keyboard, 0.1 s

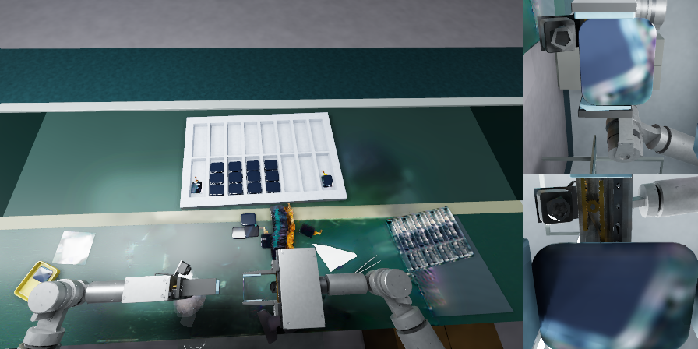R -11 580 4, -100 0 -4, 4 -1 -100, 46. L -91 578 6, 100 0 4, 0 -100 0, 53. Camera 770, 3 90 43, 100 -3 0

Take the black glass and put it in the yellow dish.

R> x3 L> d6
